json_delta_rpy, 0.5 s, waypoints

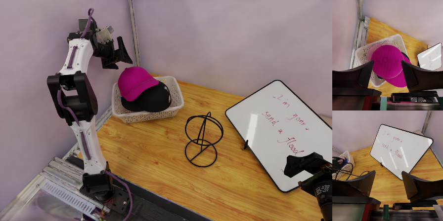R 262 -278 236, 98 6 -21, 0 -96 -29, 85. L 467 479 272, 79 -19 -58, 13 -87 47, 85. Camera -121 -4 732, 62 28 -73, 41 -91 -1

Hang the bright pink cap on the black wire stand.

{"left": {"position": {"x": 12.4, "y": 5.5, "z": 5.7}, "rotation": {"roll": -3.0, "pitch": 0.3, "yaw": -1.1}}}
